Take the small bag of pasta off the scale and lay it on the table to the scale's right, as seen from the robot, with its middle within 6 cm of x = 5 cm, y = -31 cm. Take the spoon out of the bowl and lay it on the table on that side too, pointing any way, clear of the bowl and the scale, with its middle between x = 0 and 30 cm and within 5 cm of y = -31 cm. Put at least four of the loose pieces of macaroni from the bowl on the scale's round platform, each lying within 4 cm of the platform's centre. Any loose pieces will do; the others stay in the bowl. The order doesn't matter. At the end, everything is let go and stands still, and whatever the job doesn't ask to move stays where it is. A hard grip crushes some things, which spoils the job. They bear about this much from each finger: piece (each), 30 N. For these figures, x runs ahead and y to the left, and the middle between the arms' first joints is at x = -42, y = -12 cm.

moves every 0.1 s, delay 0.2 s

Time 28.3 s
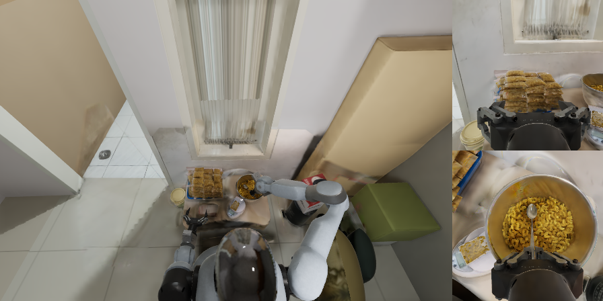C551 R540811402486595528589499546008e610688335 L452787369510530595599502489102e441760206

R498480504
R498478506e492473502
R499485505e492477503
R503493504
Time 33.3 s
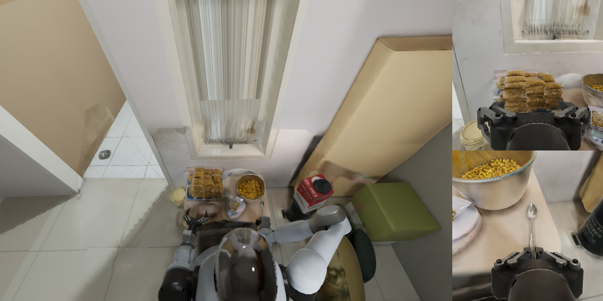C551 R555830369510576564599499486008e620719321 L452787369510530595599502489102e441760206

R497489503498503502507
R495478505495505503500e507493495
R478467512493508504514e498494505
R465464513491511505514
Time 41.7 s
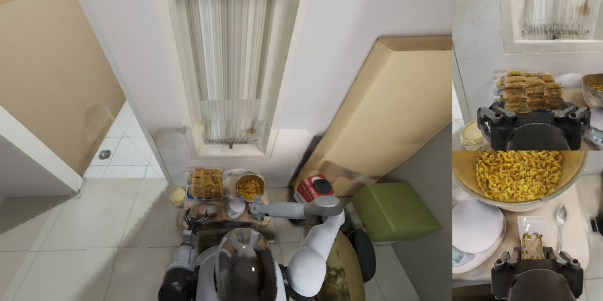C551 R542829375502595531600500494039e614712329 L452787369510530595599502489102e441760206

hold
hold
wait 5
R500500500500500500514
R500499500500500500511
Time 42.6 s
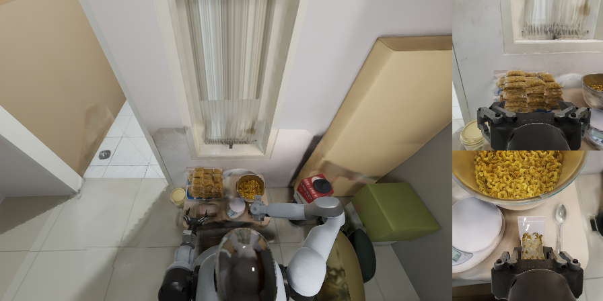C551 R542830375502595531600499494039e615713328 L452787369510530595599502489102e441760206

R499486499499499500508
R498474498
R495455504498498501500
R495446506497498500500
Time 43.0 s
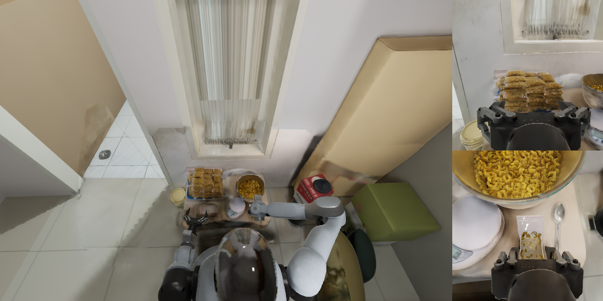C551 R543827374503596529600499495049e616711328 L452787369510530595599502489102e441760206

R496441521498498500486e507480498
R496445527498497501486e504483499
R499459534499498501475
R501471537499499500482
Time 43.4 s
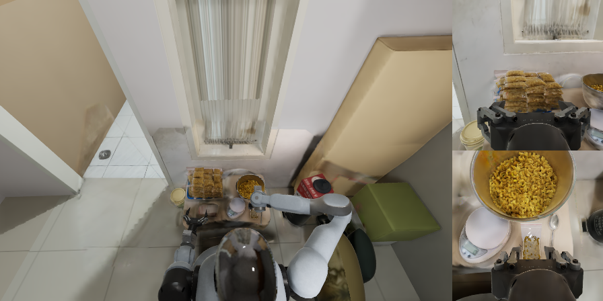C551 R542808377502597523600498498042e618703328 L452787369510530595599502489102e441760206

R502479535498499500489
R502494536498499500500
R502510535498499500500
R502519532497499500500
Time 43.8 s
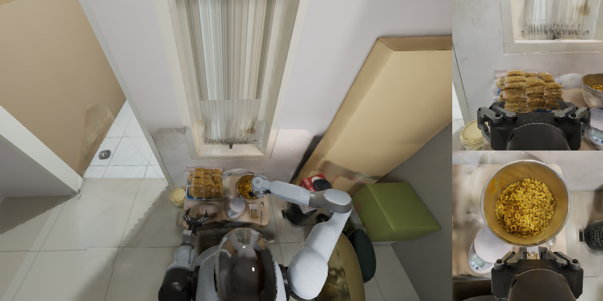C551 R542798390501598520600499501022e615699331 L452787369510530595599502489102e441760206

R502526524497499500500
R502531519497499500500
R502532513497499500500
R503523509
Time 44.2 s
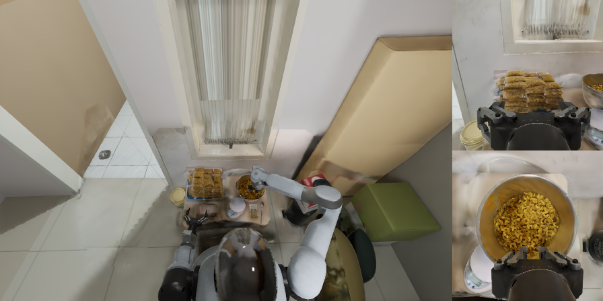C551 R542805402500599517600500504022e609702335 L452787369510530595599502489102e441760206

R502520505498500499500
R500518503
R499517502498499500500
R500515501e491496506
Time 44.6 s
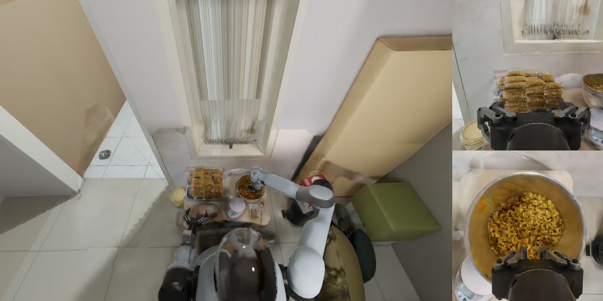C551 R542814406500599515600500505022e604706338 L452787369510530595599502489102e441760206

R501512501e491492507
R502508502
R501506503
R500507502
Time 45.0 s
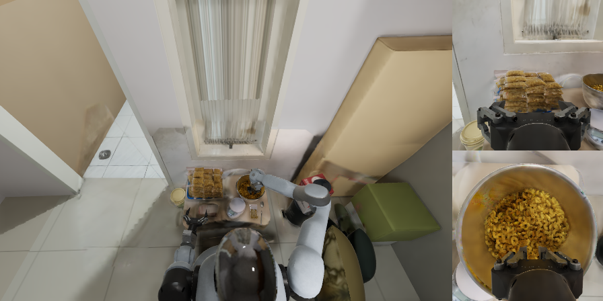C551 R542820406499599513600500506022e601706340 L452787369510530595599502489102e441760206

R500509500499499500500
R500508500e491493506
R500504500e493491505
R502500501
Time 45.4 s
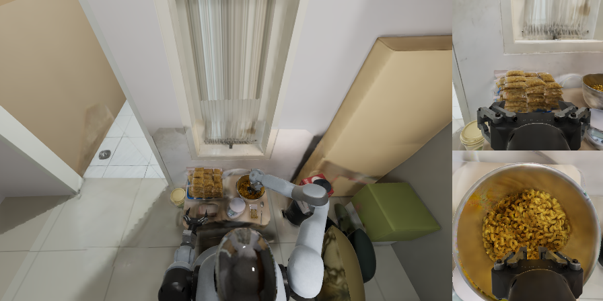C551 R542822407499599512600501506022e600706340 L452787369510530595599502489102e441760206

hold
hold
hold
hold
hold
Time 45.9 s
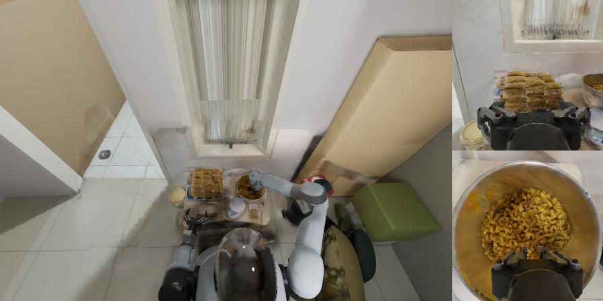C551 R542823407499599512600500506021e598704341 L452787369510530595599502489102e441760206

R499500500500500500484
R499500500500500500484
R500499500500500500490
hold
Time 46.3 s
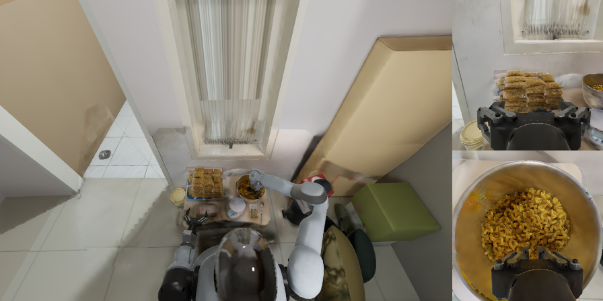C551 R542823407499599512600500506011e598704342 L452787369510530595599502489102e441760206

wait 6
R500493500
R500485500
R499474502
R498468502
